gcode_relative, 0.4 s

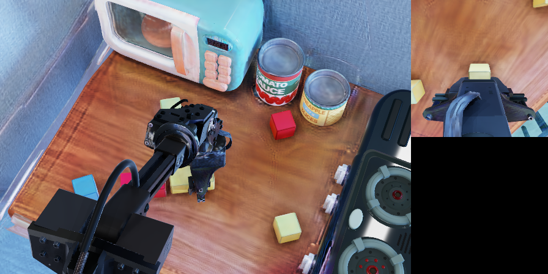R 335 44 35, 1 -1 -100, -84 -55 0, 28. Camera 15 -130 862, 41 21 -89, 45 -89 0

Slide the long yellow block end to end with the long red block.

G91 G1 X0.0 Y-0.9 Z-3.2 A-0.1 B-0.8 C-1.8 S0.0
